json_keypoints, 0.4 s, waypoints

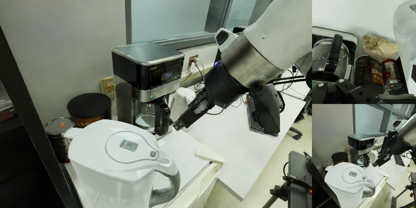R 550 214 411, 49 3 -87, -6 100 0, 87. Camera 432 517 653, 46 -69 -55, -80 -59 7
{"arm": {"points": [492.0, 211.0, 515.3, 553.8, 160.9, 410.6, 547.1, 268.0, 410.4]}}

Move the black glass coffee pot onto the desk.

{"arm": {"points": [599.5, 112.1, 445.6, 645.6, 44.5, 342.7, 673.8, 148.5, 343.3]}}
